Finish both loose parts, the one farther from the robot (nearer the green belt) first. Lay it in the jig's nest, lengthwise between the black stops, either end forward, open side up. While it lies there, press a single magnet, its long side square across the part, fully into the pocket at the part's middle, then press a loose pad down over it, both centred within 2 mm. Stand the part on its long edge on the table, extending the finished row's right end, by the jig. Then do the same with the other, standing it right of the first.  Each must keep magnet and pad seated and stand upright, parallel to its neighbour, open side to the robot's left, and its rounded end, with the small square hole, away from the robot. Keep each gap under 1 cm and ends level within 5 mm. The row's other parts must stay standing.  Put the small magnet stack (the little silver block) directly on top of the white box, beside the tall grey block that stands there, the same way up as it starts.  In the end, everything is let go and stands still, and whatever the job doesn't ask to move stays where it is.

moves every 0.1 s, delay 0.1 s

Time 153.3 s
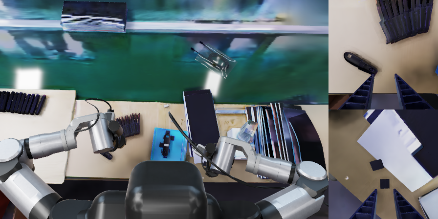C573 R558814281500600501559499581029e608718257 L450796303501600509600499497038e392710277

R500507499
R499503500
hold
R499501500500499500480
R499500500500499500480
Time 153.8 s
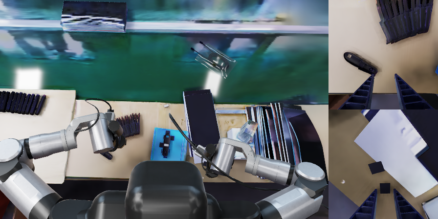C573 R558817280500600501559500581024e608719257 L450796303501600509600499497038e392710277

R499500500500500500490
R499500500500500500494
R499500500500500500494
R499500500500500500495
R499500500500500500504
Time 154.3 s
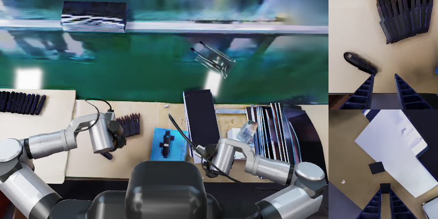C573 R558817280500600501558499581015e608719257 L450796303501600509600499497038e392710277

R500500500500500500490
hold
R500500500500500500504
R497497502
R493493503500498500490
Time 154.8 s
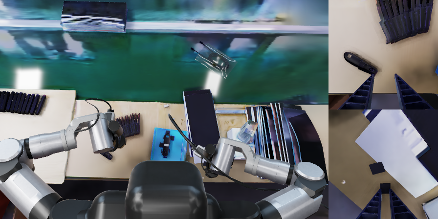C573 R558817280500600501558500581015e607720258 L450796303501600509600499497038e392710277

R481487509501494499490
R470482514501492499504
R457482519502489500500
R452484523503487499490
R449487523503486499490
